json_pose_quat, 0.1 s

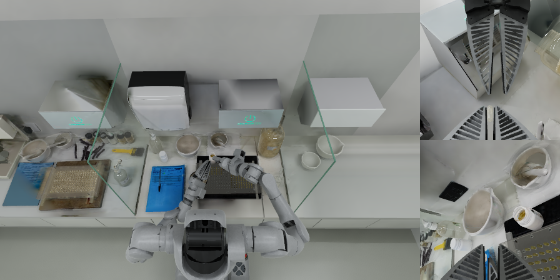R 524 -27 164, 57 55 -61, -11 -69 -72, 17. L 516 16 138, 82 -46 34, -8 -69 -72, 9. Camera -196 -36 1421, 56 3 -83, 1 -100 -3
{"right": {"position": [0.524, -0.027, 0.164], "rotation": [0.360, -0.882, 0.165, -0.257], "gripper": 0.017}, "left": {"position": [0.516, 0.016, 0.138], "rotation": [0.147, -0.442, 0.365, -0.806], "gripper": 0.009}}

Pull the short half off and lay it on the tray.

{"right": {"position": [0.525, -0.025, 0.167], "rotation": [0.361, -0.881, 0.162, -0.258]}, "left": {"position": [0.512, 0.011, 0.135], "rotation": [0.142, -0.442, 0.368, -0.806], "gripper": 0.007}}
